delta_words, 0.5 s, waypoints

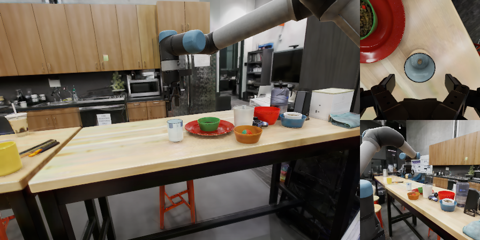R -37 164 761, 1 100 -1, -35 -1 -94, 81. Camera 327, -2 29 96, 100 6 0

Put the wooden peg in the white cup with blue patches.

R up 5 near 1 tipaway 1 ccw 1 tipleft 1 open 4
